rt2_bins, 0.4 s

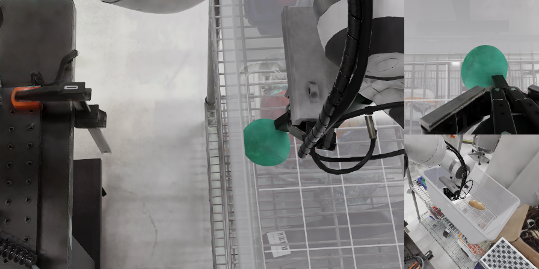R 623 91 62, -44 -1 -90, -3 100 0, 2. Camera 506 -221 814, 1 37 -93, 100 -3 0

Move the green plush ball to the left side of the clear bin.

0 124 120 147 127 136 127 79
